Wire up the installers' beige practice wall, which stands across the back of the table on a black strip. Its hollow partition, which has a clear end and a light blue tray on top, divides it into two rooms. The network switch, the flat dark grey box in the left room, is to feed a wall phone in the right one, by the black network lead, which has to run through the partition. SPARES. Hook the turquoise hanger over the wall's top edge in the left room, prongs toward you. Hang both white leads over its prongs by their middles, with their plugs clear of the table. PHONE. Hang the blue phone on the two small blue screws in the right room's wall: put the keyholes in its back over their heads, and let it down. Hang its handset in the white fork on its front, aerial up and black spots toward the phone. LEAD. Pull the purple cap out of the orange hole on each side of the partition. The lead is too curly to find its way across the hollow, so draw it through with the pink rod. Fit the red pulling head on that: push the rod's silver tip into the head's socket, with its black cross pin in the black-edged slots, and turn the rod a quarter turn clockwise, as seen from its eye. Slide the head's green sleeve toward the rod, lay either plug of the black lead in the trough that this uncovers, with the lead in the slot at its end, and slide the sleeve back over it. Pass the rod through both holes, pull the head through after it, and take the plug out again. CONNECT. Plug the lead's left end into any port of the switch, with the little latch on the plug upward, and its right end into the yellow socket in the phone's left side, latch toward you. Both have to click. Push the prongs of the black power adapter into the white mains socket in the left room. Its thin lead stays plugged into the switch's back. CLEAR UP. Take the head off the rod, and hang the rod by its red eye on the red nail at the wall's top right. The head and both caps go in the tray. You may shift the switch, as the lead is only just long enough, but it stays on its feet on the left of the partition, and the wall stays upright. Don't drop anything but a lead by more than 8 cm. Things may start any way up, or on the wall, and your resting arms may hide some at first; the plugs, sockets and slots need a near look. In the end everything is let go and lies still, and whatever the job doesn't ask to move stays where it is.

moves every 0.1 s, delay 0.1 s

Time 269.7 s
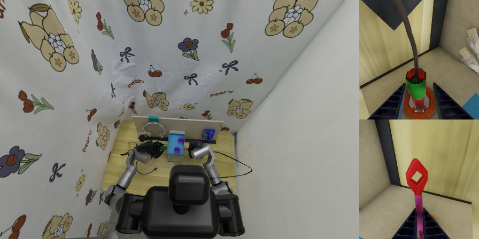C558 R525831386486590542493542409009e567785300 L477832391543574552504441580043e416781294

R497499499 L488478482500501501500
R499500500 L489480484
R505501499e522493506 L500492478504505504500
R510501499e527492506 L508502469507509508500
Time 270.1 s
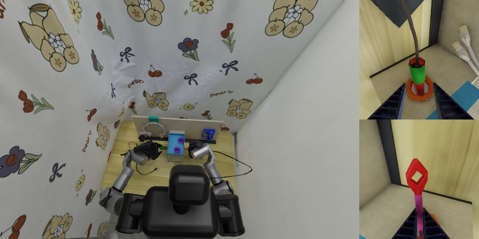C558 R525831386485589542493542409009e570784301 L474825385543574552507440580043e412780290

R511500500 L510504472505507507500
R508500499 L512504474505508506500
R510501498 L513506470507510508500
R510501499 L512507472505508507500
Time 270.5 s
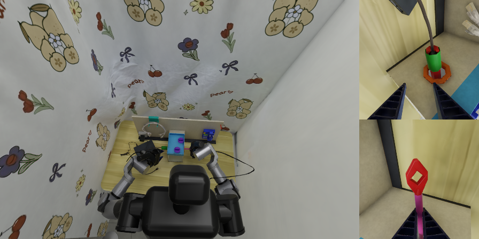C558 R529830386485589543494542409009e576783302 L477827374541573554522434572043e410780283

R511501499e515496500 L517506475505509508500
R514501498e517496498 L522506474507511510500
R512501498 L520505479504509506500
R518501498 L524504481503510506500
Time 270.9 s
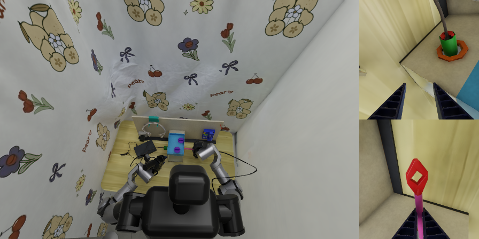C558 R533831386486589543493542410009e581782301 L483829364538574556540432562043e411782277

R529501498 L528504483506512510500e517511498
R524501498 L524501487504509506500e515510497
R523501497 L519501491505508506500
R529500497 L518502492508510510500
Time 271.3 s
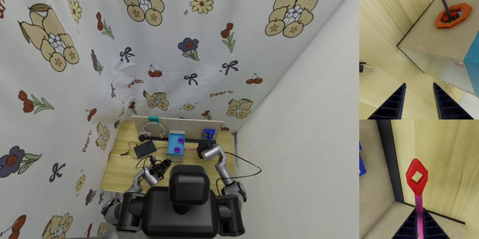C558 R542831385485589543494542410009e586781298 L491831359538574556555434551043e416785276

R539501497 L520501492509513510500
R537500497 L514499496511513510500
R537500497 L508499499512512511500
R538501497 L508500499511512511500
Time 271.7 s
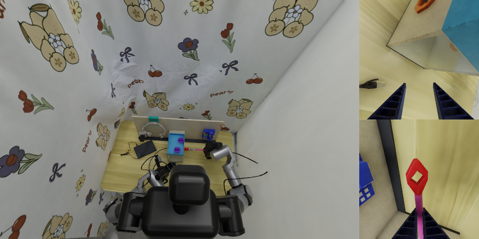C558 R556831384485589543494542410009e594779294 L497831357536571560572438530043e417786277

R537501496 L508500500512512510500
R536501494499502500492 L507500500512512510500
R525500481499508500492 L506501498511512511500
R516499469499514500492 L506500499511511510500
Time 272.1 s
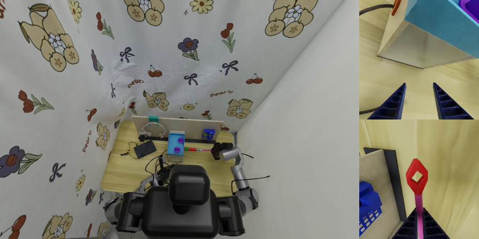C558 R570831382487589543491542410009e600777289 L499831357537565566584446506043e417785277

R505498475499509500492 L505501499507507506500
R502497476499509500492 L504501499506507506500
R503497469499513501492 L504500501508509508500
R501498469499512501492 L504500500507508507500
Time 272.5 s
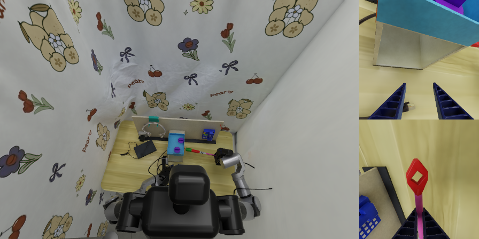C558 R574830371494590544476541412009e601779279 L501831357538561569589456490043e416785278

R503497470499512500492 L505500500507507507500e501501498
R505497467500514500492 L505500500509508508500e501501498
R504498468499512501492 L505501499507508506500
R504498469499511501492 L504502498507508506500
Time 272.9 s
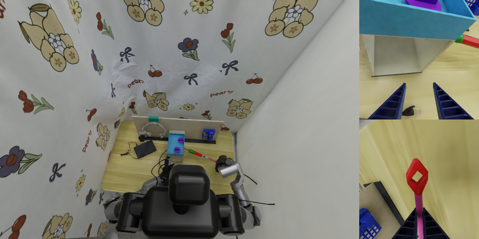C558 R576829358503590543460541418009e599781267 L503831357540557572591468475043e416785279

R508497468499513501492 L504500501509508508500
R507498469499512501492 L505501499507508507500
R507497469499512501492 L505500500507508507500
R508497466499514501492 L504500500509509508500
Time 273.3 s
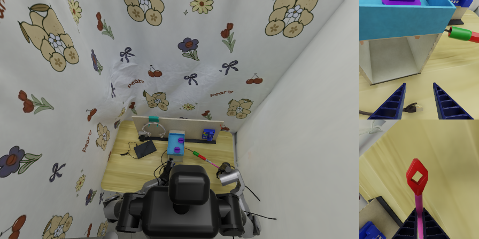C558 R580828346510591541445540426009e596782255 L505831357543553573590480462043e415784280

R508498470499512501492 L505500499508508507500
R502499484500506501492 L505501500509509508500
R498500495 L506500500511511510500
R496500500 L506501500511512511500
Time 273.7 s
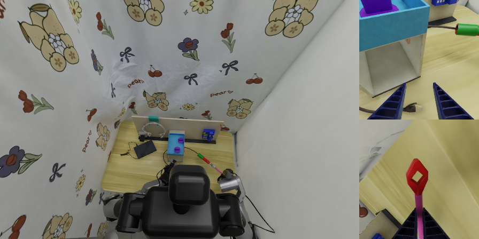C558 R584827337516591539436539434009e593781247 L507830357546548575586496449043e414783282

R496500500 L507501500511512511500
R496500500e509496503 L506500500512512511500e498499502
R496500500e510495503 L506501499512512510500e498499501
R497500500 L505501499511511510500
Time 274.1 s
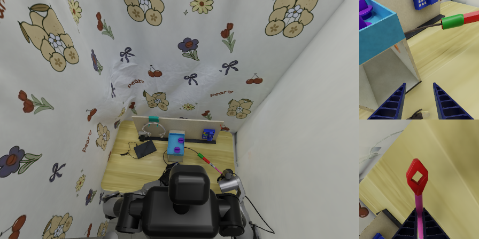C558 R583827337516591539435539435009e594780246 L509830357552542574574519436043e413782284

R498500500 L506502500512512511500
L507500500512512511500
L505501500512512511500
L506500500512512511500
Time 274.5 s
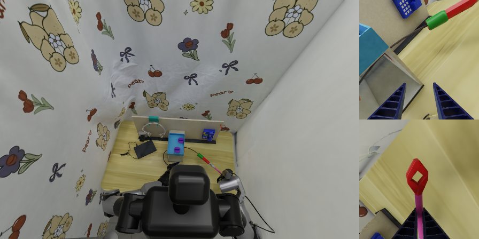C558 R583827336515591539435539434009e595780247 L512830357559538572558541430043e412781287

L506501500512512511500
Re507496503 L507500500512512511500
Re508496503 L507501500512512511500
L510500502512512510500
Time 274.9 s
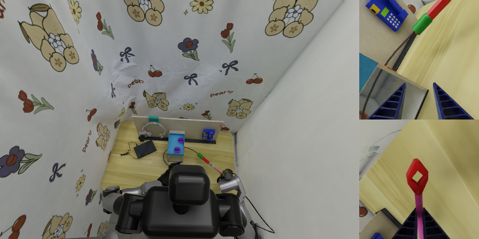C558 R583827336515591539435539434009e596779247 L514830357565535567538562431043e411779291

L511499503512512511500
L514498505512512511500
L517497506512512510500
L521496508512512510500
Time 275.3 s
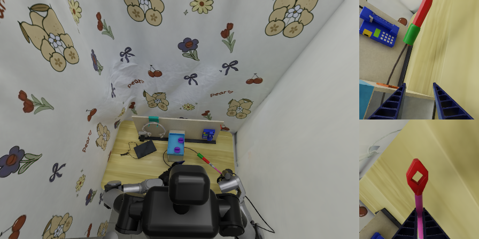C558 R583827336515591539435539434009e597779247 L519830358571534562516577439043e413777298

L525495509512512510500
Re507497503 L526494511512511509500e516497522
Re507496503 L525495510510510508500e516497519
L519496508507507506500
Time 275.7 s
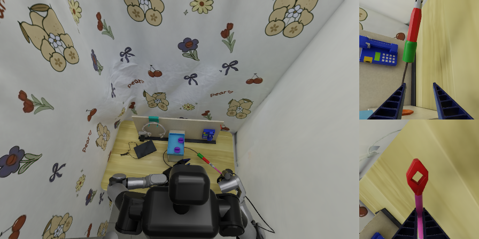C558 R583827336515591539435539434009e598778247 L529828362576534556495588452043e418775307

L515496507506506504500
L513497505505505503500
L512498505505504503500
L510498503503503503500
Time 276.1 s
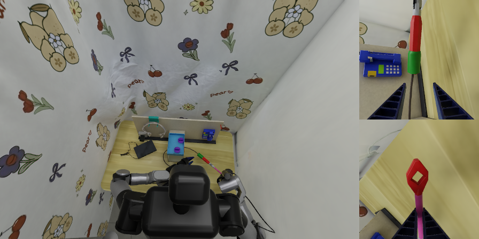C558 R583827336515591539435539434009e598778247 L534827365578534553487591461043e422774312

L508499502502503502500
L507498502502502501500
Re506497503 L507499502502502501500
Re507496503 L506498502502502502500
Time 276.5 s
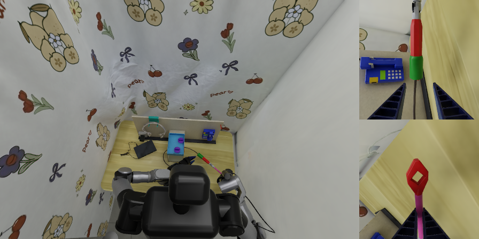C558 R583827336515591539435539434009e599777247 L537826366579535551483592464043e425773315

L506499502502502502500
L506498502
L504499500
hold
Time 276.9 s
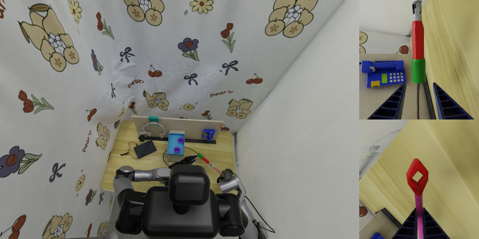C558 R583827336515591539435539434009e600776248 L539826367579535551481592466043e426772317

hold
hold
hold
hold
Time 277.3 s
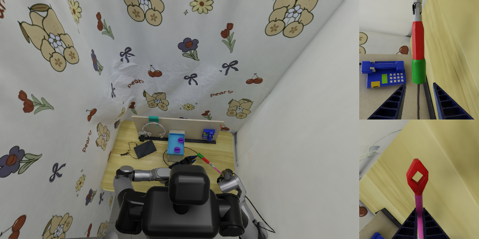C558 R583827336515591539435539434009e600776248 L539826367579535551481592466043e427772317

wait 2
L508503505500501500500
L514506510500502499500
L511504510
L507505509
L508505506
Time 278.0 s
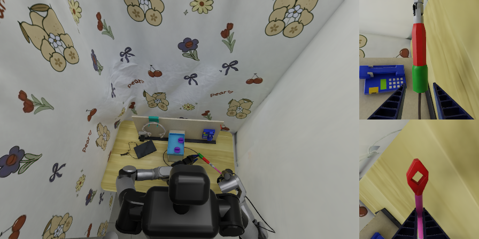C558 R583827336515591539435539434009e600776248 L544827370580534549481592467043e431774318

L508504506
L505502506
L505502504
L505501504
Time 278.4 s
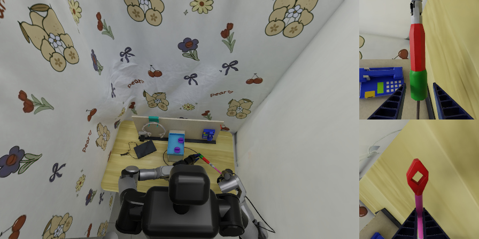C558 R583827336515591539435539434009e600776248 L547829371580534549481592467043e435775318

L504502503
L503501504
L504502504
L504502503
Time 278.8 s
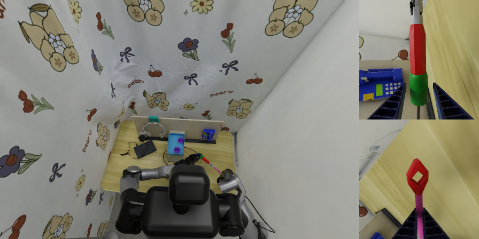C558 R583827336515591539435539434009e600776248 L549830373580534549481592467043e437775318

L502501502
hold
L500499501499500499460
L500499501499500499460
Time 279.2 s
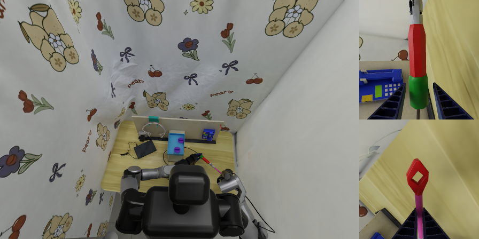C558 R583827336515591539435539434009e600776248 L549830373580534549481592466037e438776318

L499500501500500500470
L499501500500500500475
L499501500500500500475
L499501500500500500475
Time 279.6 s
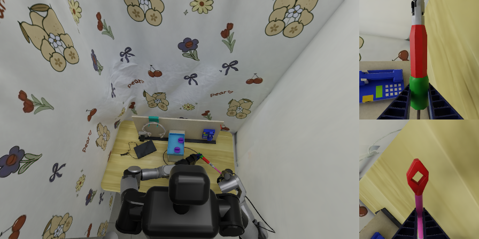C558 R583827337515591539435539434009e600776248 L550830373580534549481592466026e438776318

hold
hold
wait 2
Re488508499
Re475516497
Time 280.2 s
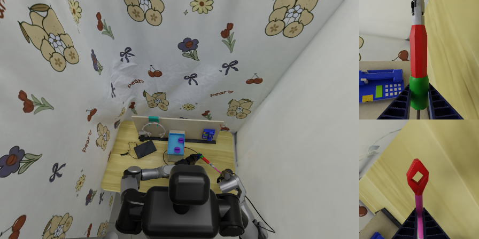C558 R583827336515591539436539434009e599777247 L549830373580534549481592466026e438776317

Re469518496
Re466518498
Re462518499
Re458518500
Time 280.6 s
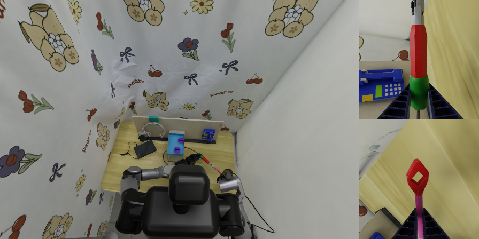C558 R582827337515591539436539434009e590782246 L549830373580534549481592467026e438776317

Re455518503
Re453516505
Re456514506
hold
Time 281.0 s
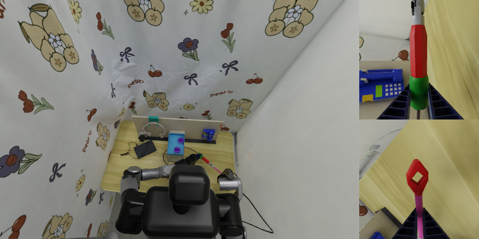C558 R583827337515591539436539434009e578787247 L549830373580534549481592467026e438776317

hold
hold
hold
hold
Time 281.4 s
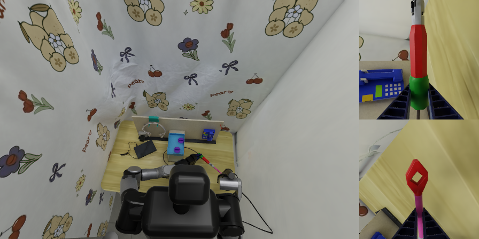C558 R583827337515591539435539434009e573788247 L549830373580534549481592466026e438776317

hold
hold
hold
R497500503 L503499497
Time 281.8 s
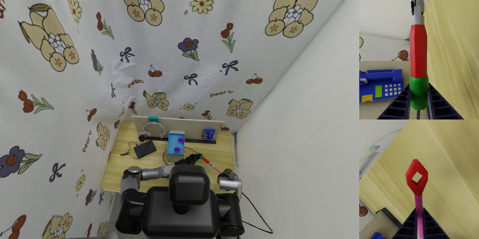C558 R583827337515591539435539434009e571789248 L549830373580534549481592466026e438776317

R494500506 L506498495
R491500508e517499507 L509498492
R490500508e523497506 L511497490
R491500508 L511498490
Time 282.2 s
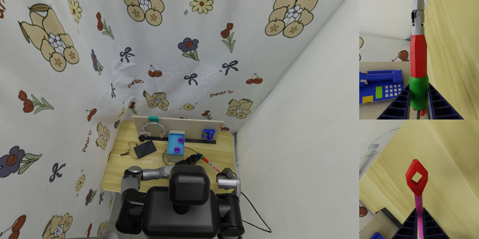C558 R581827338516591538435538435009e574789250 L551830372580534550481592466026e439776318

R490500509 L510498490
R494504508e518497506 L509503493
R497508506e523494502 L508507497
R502511504 L507512500
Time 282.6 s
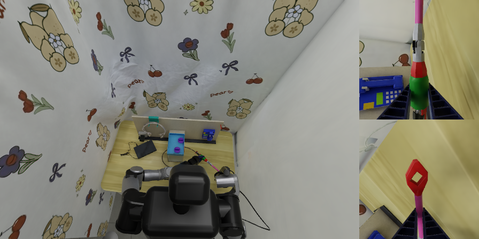C558 R579828341515591539435539435009e579788251 L554830370580534549481593467026e441777317

R502513503 L506513501
R503512500 L506513498
R504510497e513493493 L507511495
R507508491e515490487 L509508489
